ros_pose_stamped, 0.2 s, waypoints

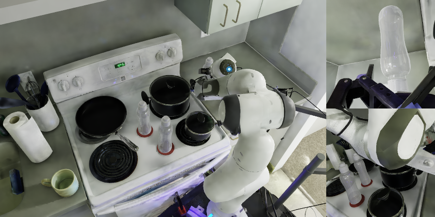R 518 -380 186, 57 -42 -71, 60 80 2, 88. Camera -173 477 1147, 51 -39 -76, -61 -79 0
pose: {position: {x: 0.5176, y: -0.3804, z: 0.1856}, orientation: {x: 0.298, y: 0.875, z: -0.113, w: 0.364}}
gripper: {position: 0.0882}

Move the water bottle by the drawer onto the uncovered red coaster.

pose: {position: {x: 0.5458, y: -0.4006, z: 0.1624}, orientation: {x: 0.289, y: 0.878, z: -0.120, w: 0.363}}
gripper: {position: 0.0888}
